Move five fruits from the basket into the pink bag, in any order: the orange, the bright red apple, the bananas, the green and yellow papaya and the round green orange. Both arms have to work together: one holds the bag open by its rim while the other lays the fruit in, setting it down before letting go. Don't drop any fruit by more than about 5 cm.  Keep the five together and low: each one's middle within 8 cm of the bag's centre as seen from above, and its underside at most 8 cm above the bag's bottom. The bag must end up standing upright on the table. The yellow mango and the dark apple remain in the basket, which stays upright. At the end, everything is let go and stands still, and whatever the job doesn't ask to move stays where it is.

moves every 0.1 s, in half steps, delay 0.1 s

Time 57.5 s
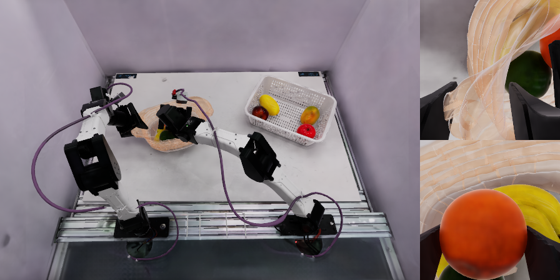C559 R453714399473551581594531512073 L423712385536582544583450525052

R497502508504502502511
R498498506
R495494508
R498496506
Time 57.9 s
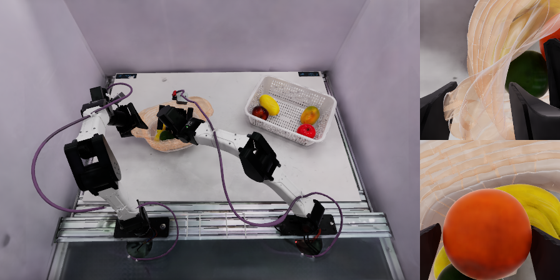C559 R453715399472550582594532512083 L423712385536582544583450525052

R500498504
hold
hold
hold
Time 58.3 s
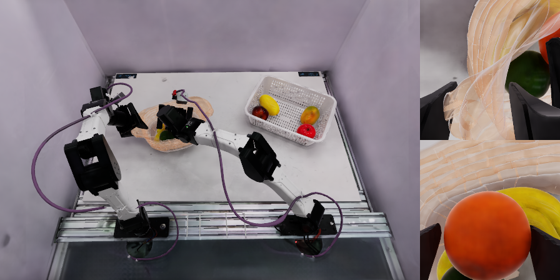C559 R453714399472549582594533512083 L423712385536582544583450525052

hold
hold
hold
hold
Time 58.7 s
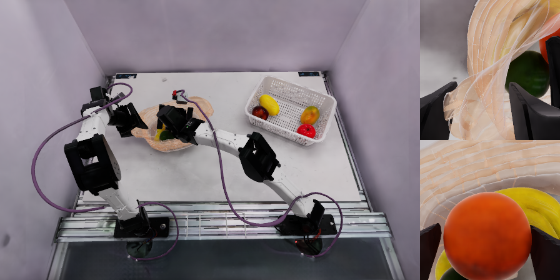C559 R453715399473549583594532512083 L423712385536582544583450525052

hold
R498496500
R498496500
R512450503500500502500
R526408504
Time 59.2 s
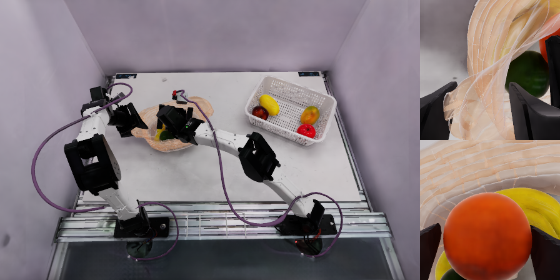C559 R453714399473549583594532512083 L423712385536582544583450525052

R528366502505504510500
R528330504511506519500
R524350498511504519500
R548358505509510519500
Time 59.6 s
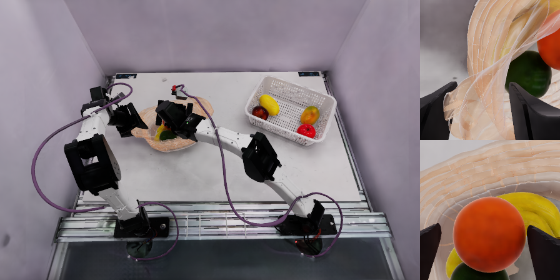C559 R453703399472547584593534512083 L423712385536582544583450525052

R574380509505516514500
R597416513496520506500
R617448516488524497500
R625476519483526491500
